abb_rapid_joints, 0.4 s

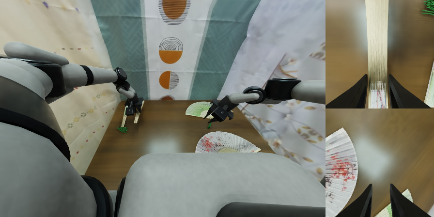R joints -67 91 -75 -128 -1 -25 -55, 336 -165 175, -3 43 -90, 70 65 29, 24. L joints -77 41 -84 -68 -52 -62 -27, 475 221 82, -4 -8 -100, 3 100 -8, 28. Torso joints 552. Base. Camera 63 58 533, 70 0 -72, -1 -100 0
T_ROB_R: MoveAbsJ [-66.6,90.6,-74.6,-127.7,-1.5,-25.4,-54.6], vmax, fine, tool0;
T_ROB_R: g_MoveTo 23.7;
T_ROB_L: MoveAbsJ [-76.5,40.8,-84.1,-68.3,-51.8,-61.7,-26.6], vmax, fine, tool0;
T_ROB_L: g_MoveTo 27.8;
Set_torso [552.3];
Set_base [0.0,0.0,0.0];

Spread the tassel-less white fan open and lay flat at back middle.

T_ROB_R: MoveAbsJ [-66.2,86.3,-71.4,-125.4,0.9,-30.9,-54.0], vmax, fine, tool0;
T_ROB_R: g_MoveTo 24.5;
T_ROB_L: MoveAbsJ [-79.5,42.1,-85.1,-69.9,-41.4,-65.0,-27.5], vmax, fine, tool0;
T_ROB_L: g_MoveTo 0.0;
